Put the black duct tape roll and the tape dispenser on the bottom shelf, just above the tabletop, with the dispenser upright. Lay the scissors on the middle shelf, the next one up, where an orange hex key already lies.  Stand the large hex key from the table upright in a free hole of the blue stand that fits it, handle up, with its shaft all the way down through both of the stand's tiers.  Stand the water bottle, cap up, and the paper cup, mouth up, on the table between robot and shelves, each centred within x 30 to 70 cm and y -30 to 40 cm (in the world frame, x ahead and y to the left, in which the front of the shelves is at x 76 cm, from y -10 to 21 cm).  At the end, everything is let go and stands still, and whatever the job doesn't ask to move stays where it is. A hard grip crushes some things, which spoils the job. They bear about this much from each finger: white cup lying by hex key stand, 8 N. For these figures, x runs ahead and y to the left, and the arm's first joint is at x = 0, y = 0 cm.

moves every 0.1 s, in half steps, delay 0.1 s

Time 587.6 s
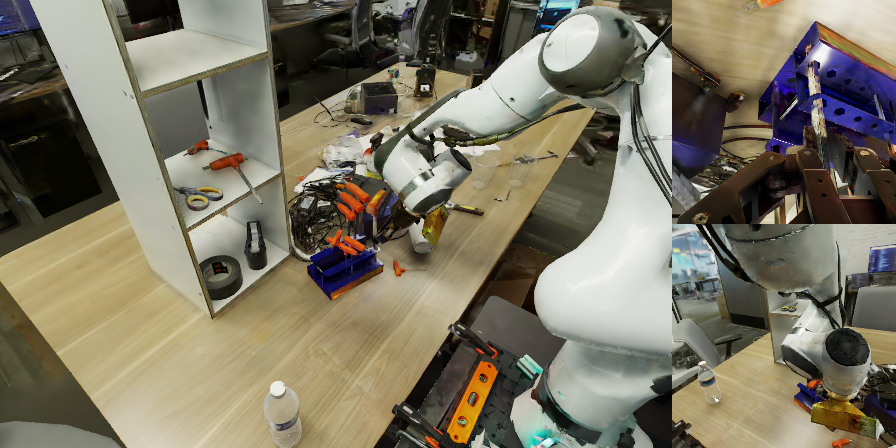C541 R531688450454587519457497410010e598547383

R501504496
R501504496
R501504496
R501504496
R501504496
R501504496
R501504496
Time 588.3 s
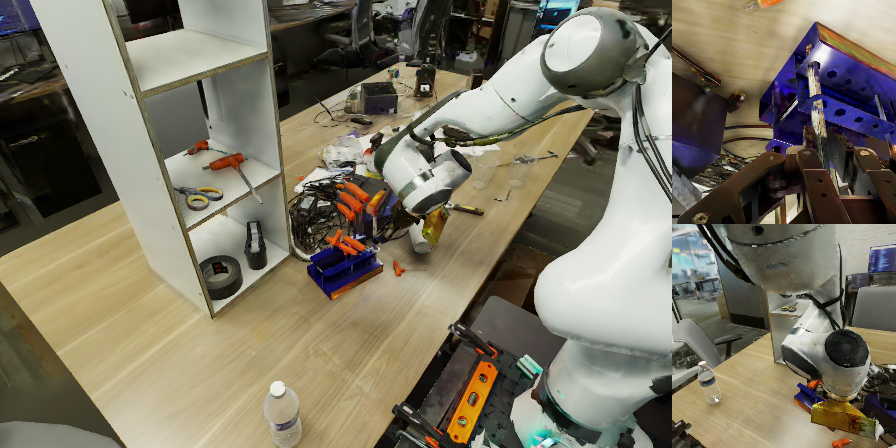C541 R531688450454586520456497410010e599547384

R501504496
R501504496
R501504494500498500516
R501504494500498500516
R501504494500498500516
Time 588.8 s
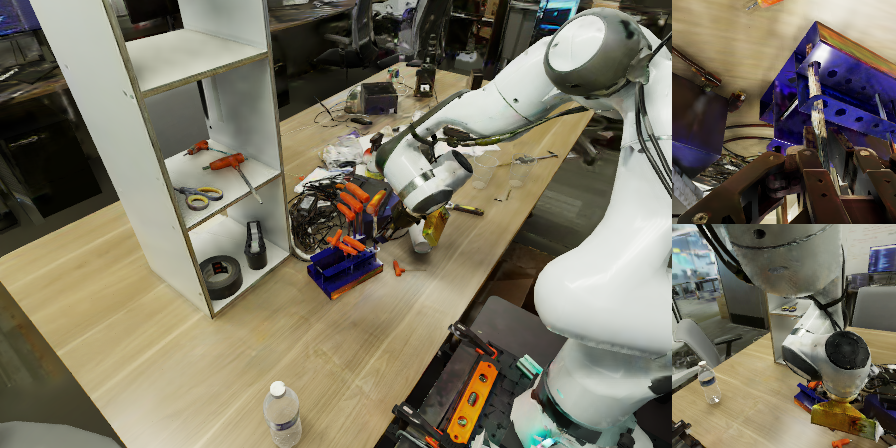C541 R531689450453586520456497410014e600548384

R501502496498500500508
hold
R500496500
R500496500
R500496500
R500496500
R500496500
R500496500
R500496500
R500496500
hold
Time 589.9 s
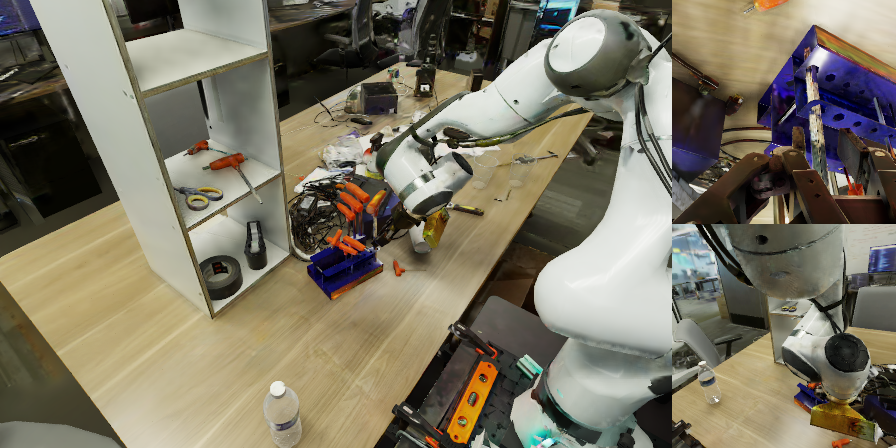C541 R531689450453586520456496410026e600549385

hold
hold
hold
hold
hold
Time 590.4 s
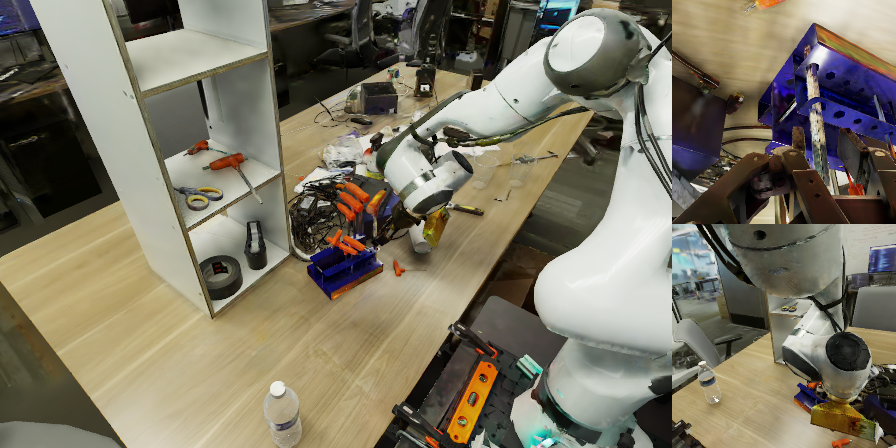C541 R531689450453586519456496410026e600548384

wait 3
R519494490
R536488481
R553482473
R562476468
R564478482496508497500
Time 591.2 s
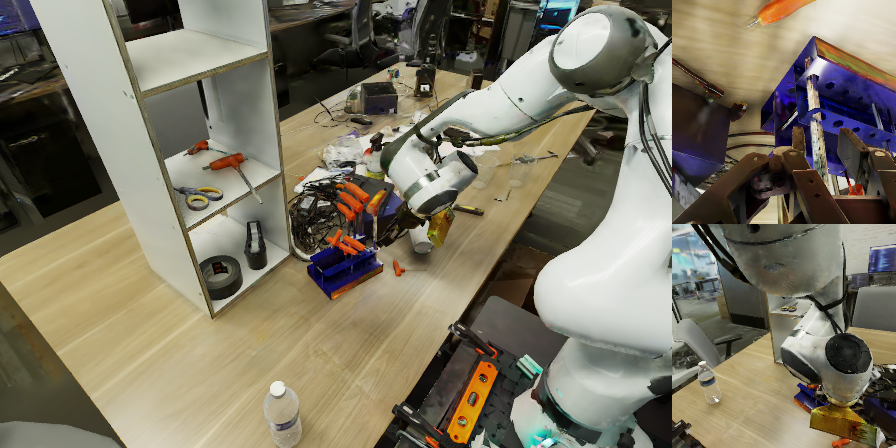C541 R535688448454587519455496411026e601546383

R564484500491518493500
R559488519487530490506
R552492532482538488506
R545490541480540488513
R543492549479542491508
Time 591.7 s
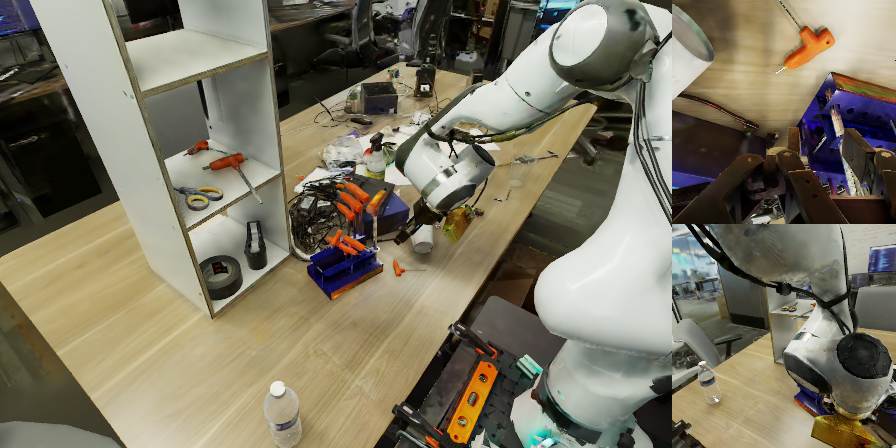C541 R548687451461590519441491420033e598541378

R545494551479544493514
R549498552479546493507
R551504550477544491516
R551508550475544491510
R549510550474542489527
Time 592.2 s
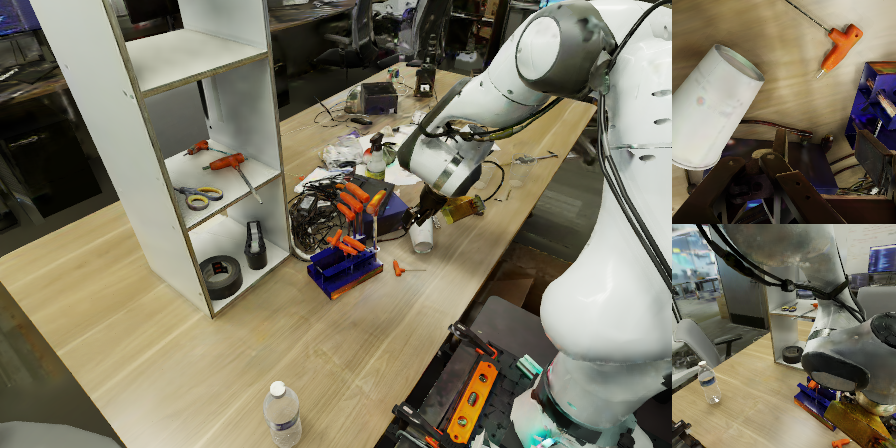C541 R557684460471594516420485442054e586538375

R545512551474542487518
R541516553472540483517
R537522554469538482509
R531526556469536480500
R529530555471532477500
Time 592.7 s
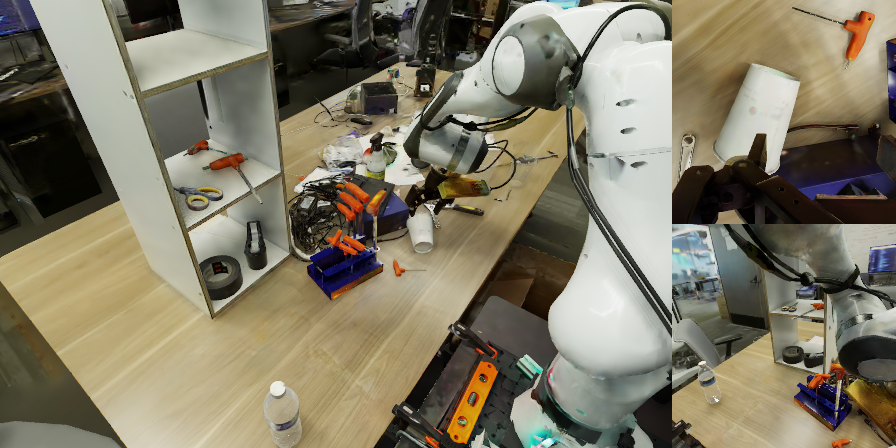C541 R566679467481598505406483470076e580540375

R522536546477522481500
R517538540480520482500
R517540536482518482500
R516540534482518482500
R514538528486512486500
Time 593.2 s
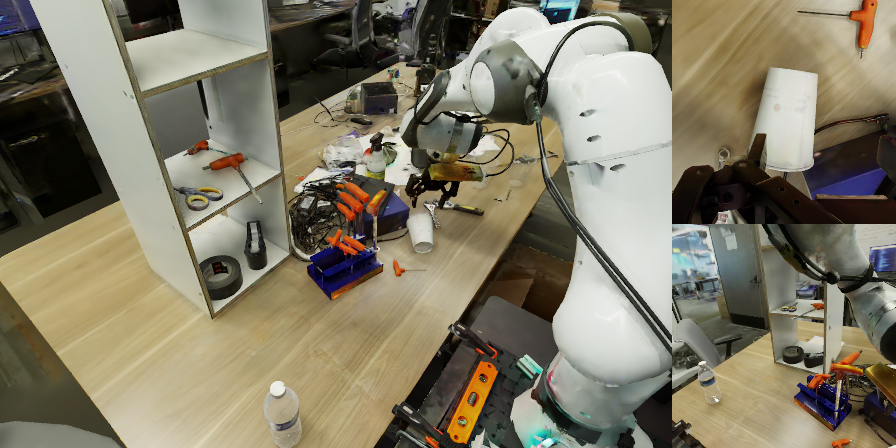C541 R569678473490599493401489490076e575546379

R513538527486512488500
R513538525484512486500
R515538526484514486500
R514538528484514486500
R511542523488508487500
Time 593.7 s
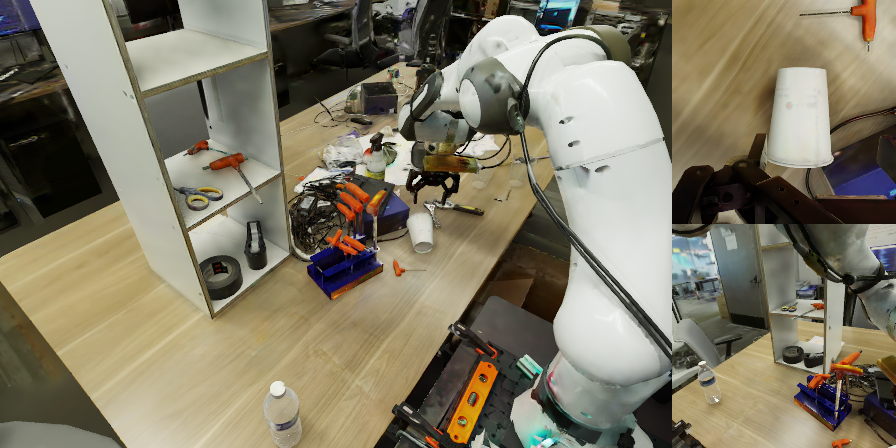C541 R571678476495599485400495502076e574551383

R508542517493502491500
R505544511495498493500
R503542508495496495500
R503538506498496496500
R505538505498496496500
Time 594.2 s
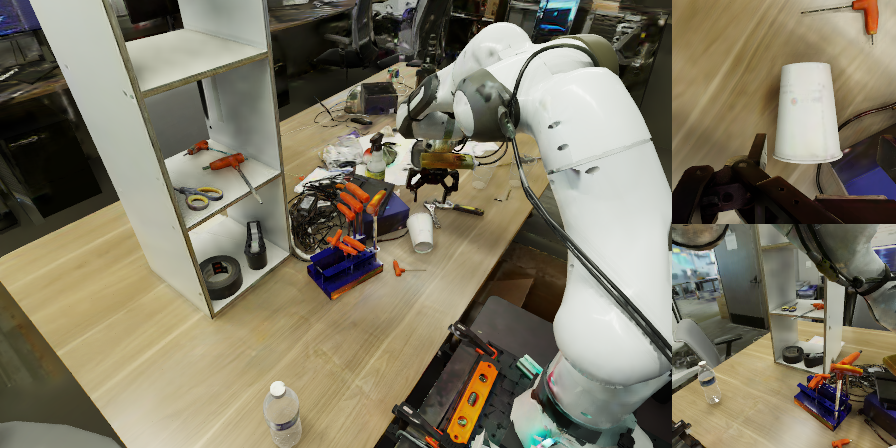C541 R572678478497598482400498506076e573555385

R504534503
R502526504
R501514504
R499502504
R499494504
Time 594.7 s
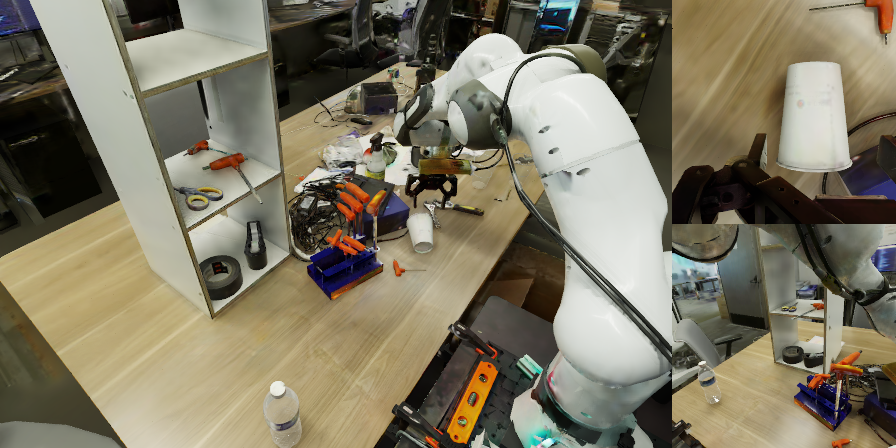C541 R572684479500598480400501504076e572559387

R498492502
R500494498
R498496496
R497498494
R497496494
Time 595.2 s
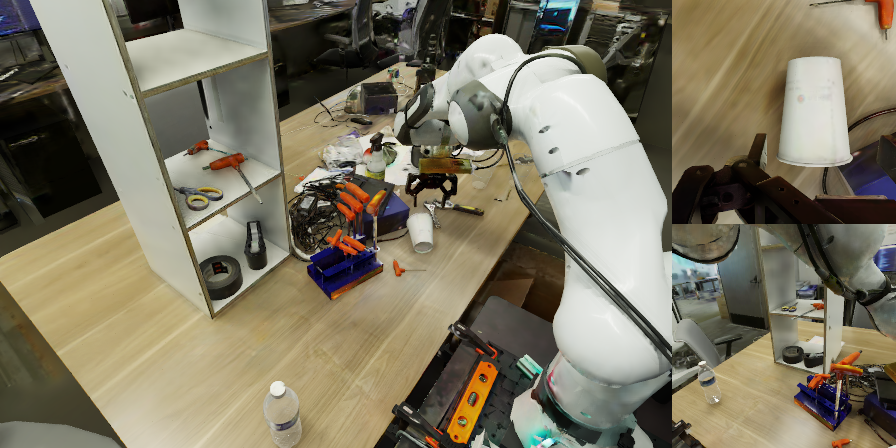C541 R573683480499598481400500505076e572559387

R498496496
R498496496
R499496496
R501498496
R501498494
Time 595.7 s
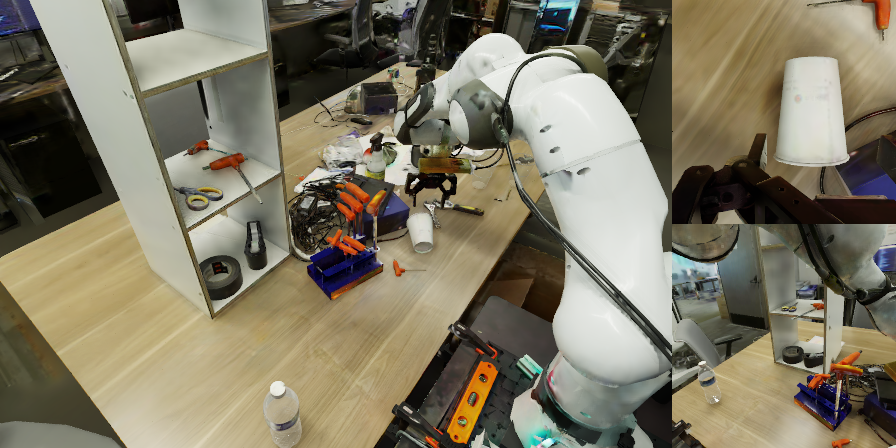C541 R572683480499598481400500504076e573559387

R501500494
R501500494
R501500496
R499500496
hold
hold
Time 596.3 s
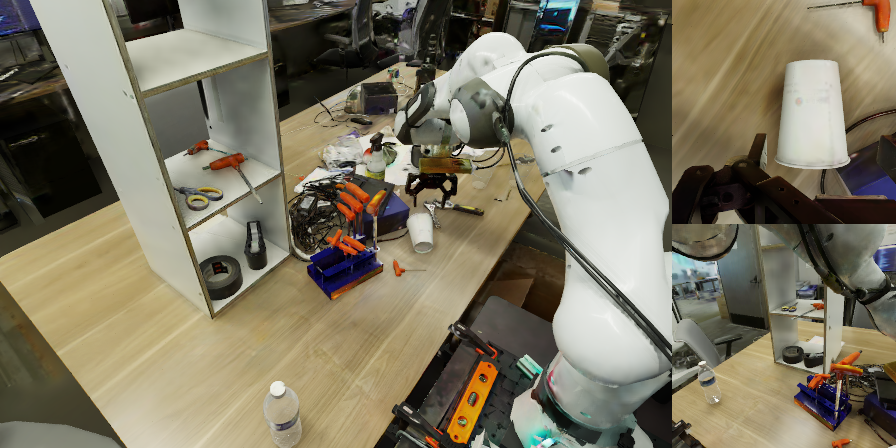C541 R572683479499598481400500505076e573558387

hold
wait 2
R497530492
R494556481
R493562479
R493578479
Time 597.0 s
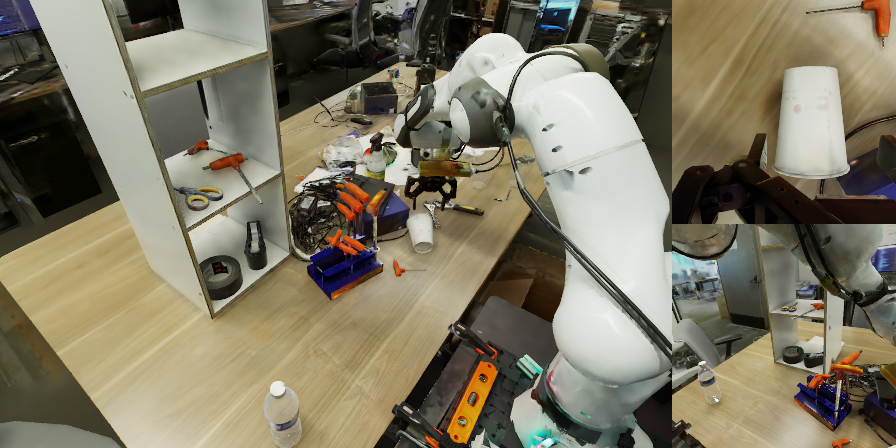C541 R571686477499598480400500505076e572559387

R494588481502498500500
R495576489
R497584492
R499588496
R500588498
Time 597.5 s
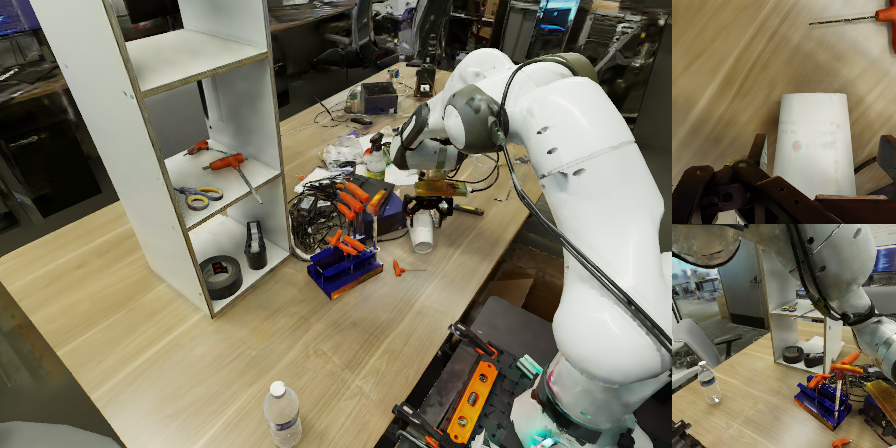C541 R570698471500598480400501504076e571562388

R498588500
R501566520
R501546538
R501524556
R498514563503502506500
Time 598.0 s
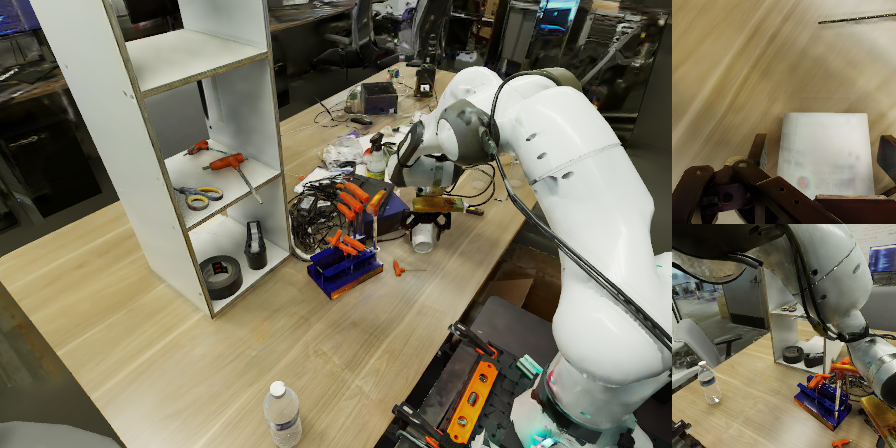C541 R571708470501598480400502503076e570568390

R497514555
R495516539
R494518533
R494518531
R494518531
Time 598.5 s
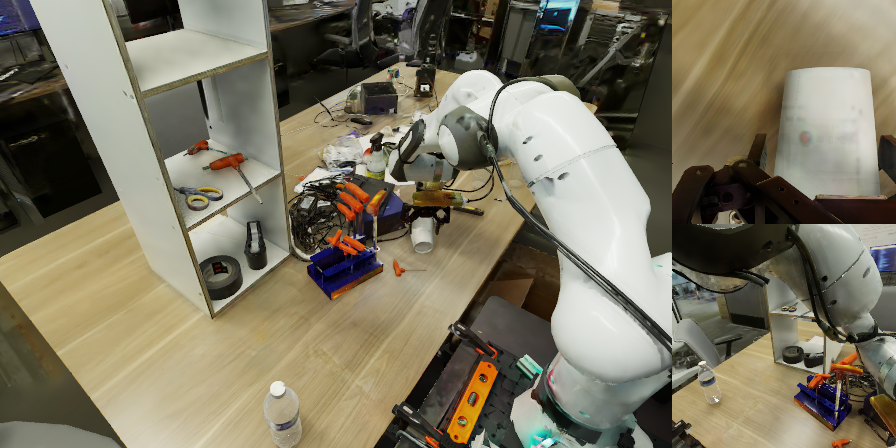C541 R571708476501598482400501503076e571571392

R496516533
R498516533
R497516527
R497518521
R496518515
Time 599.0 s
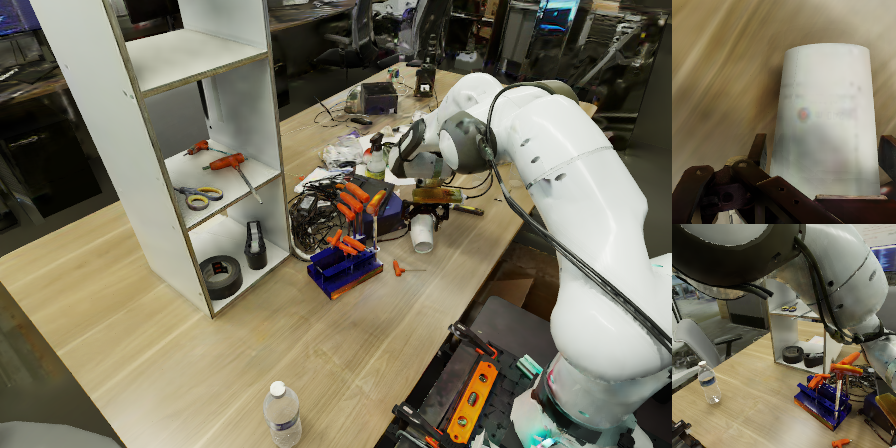C541 R571707480500598482400501503076e572574393

R495518511
R495518511
R495516509
R496514513
R496508515
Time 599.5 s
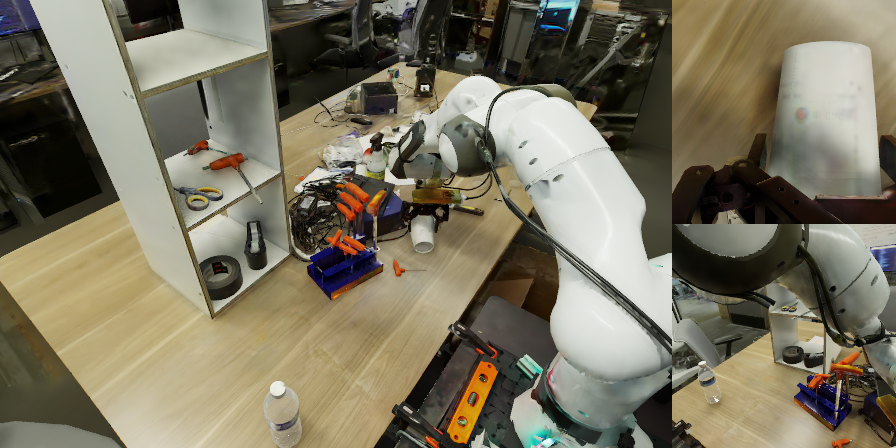C541 R571709480500598480400500503076e573576394

R496502513
R497496508
R499496504
R502496500
R504498498
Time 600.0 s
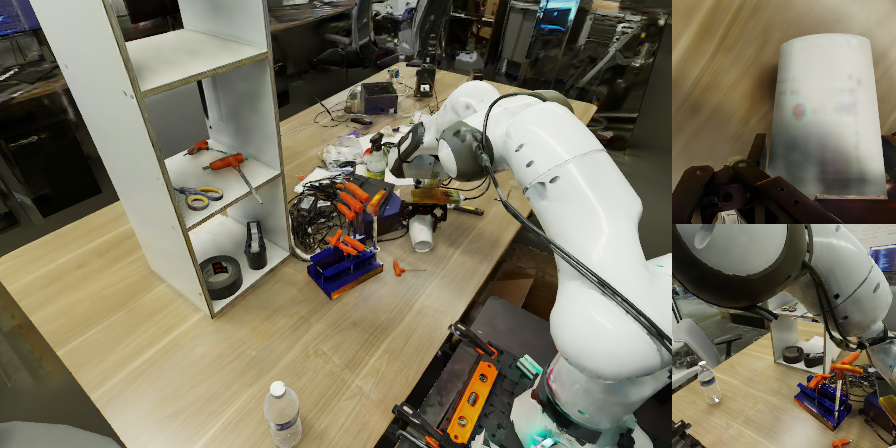C541 R570710482498598481400499504076e573578395

R503498496
R501498496
R499498496
R499498496
R499498496
R499498496
R499500496
R499500496
R501500496
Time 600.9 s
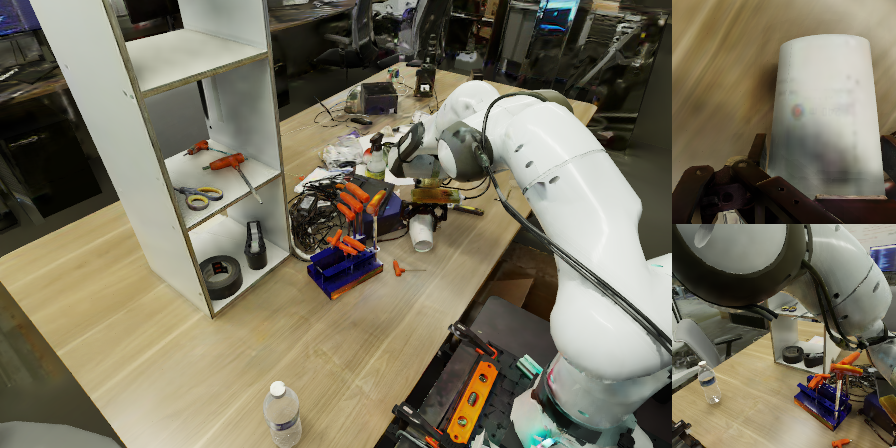C541 R571710482499598481400500504076e573578395

R501500496
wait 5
R500500502
R500506502
R501510504
R499514506
R499514506
R499514506
R499512506
R499512508
R499512508
R499510508
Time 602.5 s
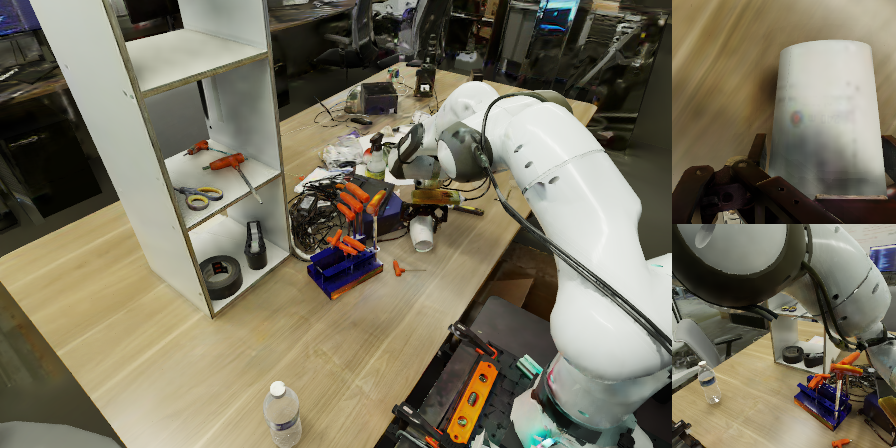C541 R571711481499598480400500504076e573579395

R499508510
R497506510
R497502510
R499502508
R501500506
